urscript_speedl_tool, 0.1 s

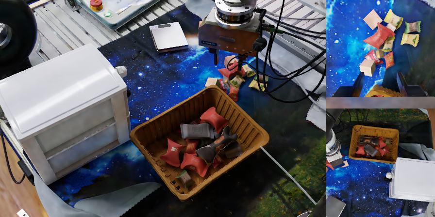R 178 621 630, 10 99 -4, 90 -11 -43, 56. Camera 724, 1 79 61, 100 -1 0

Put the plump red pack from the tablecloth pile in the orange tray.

speedl(in_tool([0.044, -0.028, 0.045, -0.16, -0.18, 1.47]), a=5)
rq_move(121)
